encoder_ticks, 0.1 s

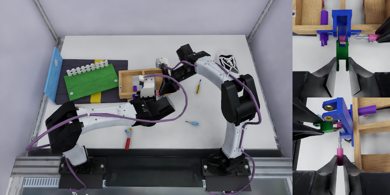R joints 23 111 85 -50 -60 -54, 305 -33 129, -22 84 -49, 95 8 -30, 11. L joints -67 94 65 -35 -52 -59, 249 34 129, 83 8 -55, 9 -100 -1, 22. Camera -181 12 955, 48 2 -88, 1 -100 -2
2309,3314,3018,1481,1366,1439,11,1287,3122,2790,1646,1452,1379,22

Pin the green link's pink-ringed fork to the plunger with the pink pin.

2318,3315,3010,1506,1366,1456,0,1300,3127,2790,1667,1456,1404,11
